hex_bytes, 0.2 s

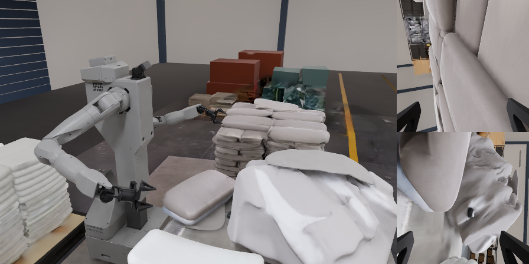R -222 785 1237, 94 25 24, 25 -97 3, 89. L 215 769 2455, 93 34 -16, -35 94 0, 89. Head 14 56. Camera 955, 0 34 94, 100 0 0

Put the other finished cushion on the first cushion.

80080080080080080000065683D6BA7D37277E8000800800
